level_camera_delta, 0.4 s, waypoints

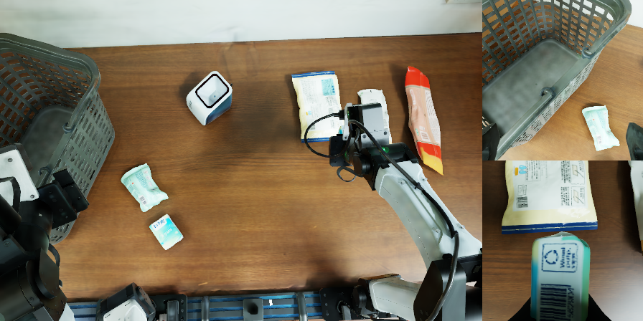R 244 788 341, 2 87 50, 100 -3 0, 21. L -317 544 170, -32 62 71, 91 0 41, 89. Camera 919, 0 93 36, 100 0 0

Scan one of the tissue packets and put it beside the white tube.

R565555467496502503479 L500500500500500500501
